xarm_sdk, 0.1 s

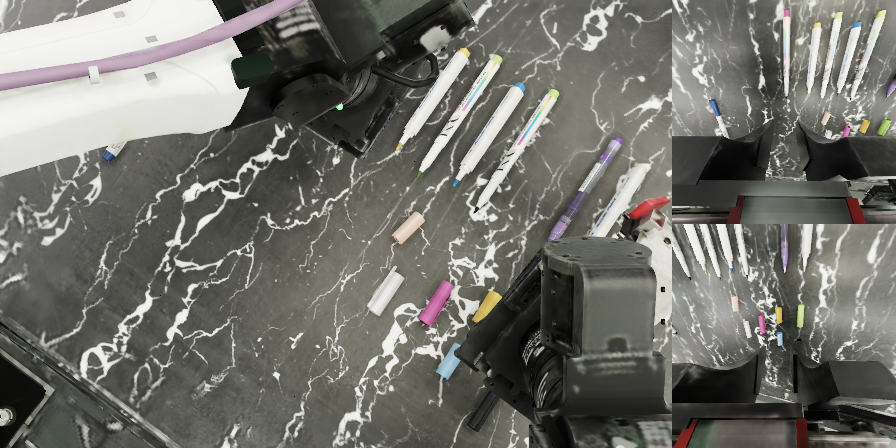R 281 -80 80, 36 21 -91, -1 -97 -23, 38. L 362 132 89, 39 4 -92, 3 -100 -3, 32. Camera 178 -4 760, 15 12 -98, 58 -82 -2
right.set_servo_cartesian([281.3, -79.6, 80.4, -165.7, -20.4, -5.5])
right.set_gripper_position(361)
left.set_servo_cartesian([362.0, 132.0, 88.6, -177.9, -22.8, 1.2])
left.set_gripper_position(301)

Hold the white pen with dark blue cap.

right.set_servo_cartesian([305.2, -61.5, 88.5, -158.3, -20.1, -7.5])
right.set_gripper_position(358)
left.set_servo_cartesian([353.1, 167.0, 91.5, -179.7, -24.2, 0.9])
left.set_gripper_position(302)
